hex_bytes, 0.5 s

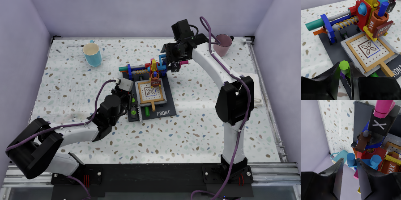R 64 776 652, -20 83 52, 14 55 -82, 29. L -89 836 491, 34 26 91, 94 0 -35, 18. Camera 949, 0 88 48, 100 0 0

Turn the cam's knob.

8007FE7F980C802803ABD7FF7FF7FE800800800FFF
